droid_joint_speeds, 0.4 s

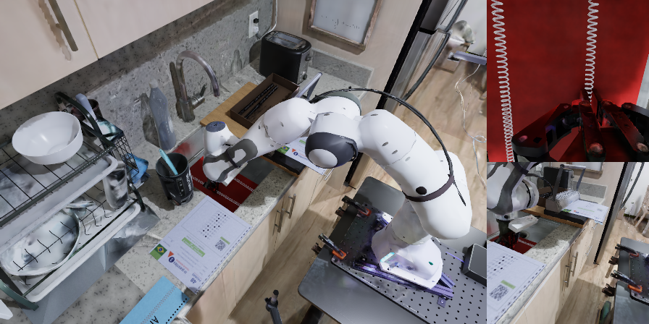R joints 17 55 -8 -89 19 143 -6, 681 134 20, 1 10 -100, -3 99 10, 10. Camera 157 654 1074, 38 -52 -77, -81 -59 0

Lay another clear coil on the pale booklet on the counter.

[0.04, -0.29, -0.07, -0.11, -0.04, -0.17, 0.04, 1.00]
